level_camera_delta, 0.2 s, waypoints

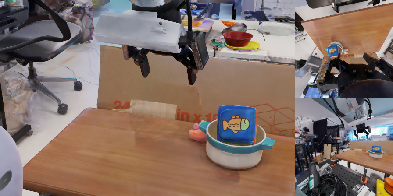R 40 266 667, 17 94 30, -90 2 44, 89. Camera 467, 0 42 91, 100 0 0

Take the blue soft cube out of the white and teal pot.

R517504504501498499500
